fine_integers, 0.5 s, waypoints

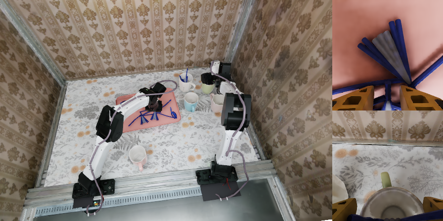R 553 -369 134, 81 13 -58, 12 -99 -4, 66. L 421 -21 24, 31 -5 -95, -13 -99 0, 24. Camera -192 -49 961, 54 -4 -84, -10 -100 -2
55331,-36915,13433,-27029,-1377,-13953,6577,42120,-2146,2371,30691,-2004,4982,2394

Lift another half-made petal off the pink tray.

54955,-36902,12042,-27062,-1443,-13819,6216,42492,-2493,2633,30601,-1979,5018,2418
